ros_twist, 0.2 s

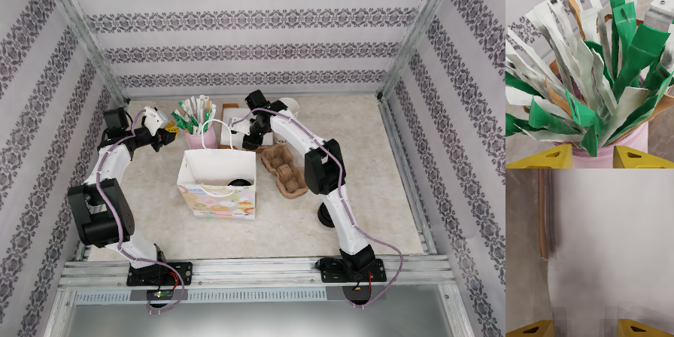R 461 26 70, 17 43 -89, 98 -15 12, 31. L 426 263 205, 60 -71 -38, -80 -58 -17, 21. Camera -161 0 948, 50 1 -87, -1 -100 -1

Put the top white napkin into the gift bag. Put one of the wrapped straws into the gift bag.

right_twist: {linear: {x: -0.002, y: 0.001, z: -0.002}, angular: {x: 0.00, y: 0.01, z: 0.02}}
right_gripper: {position: 0.030}
left_twist: {linear: {x: 0.005, y: -0.014, z: -0.010}, angular: {x: 0.00, y: 0.04, z: -0.02}}
left_gripper: {position: 0.021}
